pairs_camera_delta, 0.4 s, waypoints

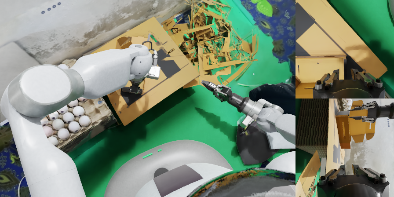R 236 -67 1074, -82 -51 26, -10 -32 -94, 16. L -49 -43 1068, -6 24 97, -14 96 -24, 29. Camera 1245, 0 -27 -96

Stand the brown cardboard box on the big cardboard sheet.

R: position x=+0 y=+0 z=+0 rotation rx=+0.0 ry=-0.1 rz=+0.0 grip=+1 | L: position x=+21 y=+15 z=-76 rotation rx=+0.0 ry=+0.4 rz=+0.0 grip=+1
